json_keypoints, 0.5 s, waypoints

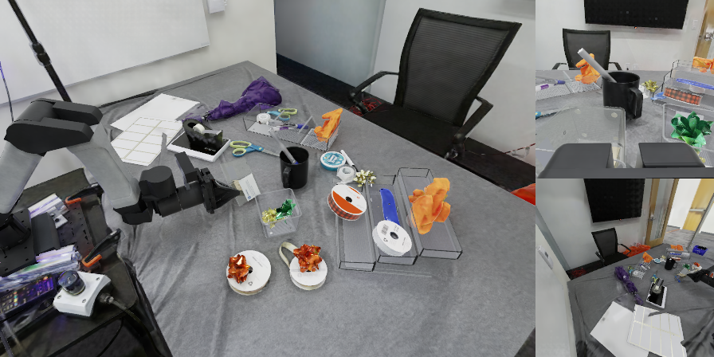R 499 -197 60, 99 -13 -6, -13 -99 5, 1. Camera 269 -727 623, 40 63 -67, 81 -58 -6
{"arm": {"points": [380.3, -181.0, 66.8, 500.4, -186.5, 59.3, 497.7, -206.9, 60.3]}}

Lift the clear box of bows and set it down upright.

{"arm": {"points": [375.1, -182.5, 65.4, 495.2, -190.5, 63.6, 492.2, -210.2, 64.3]}}
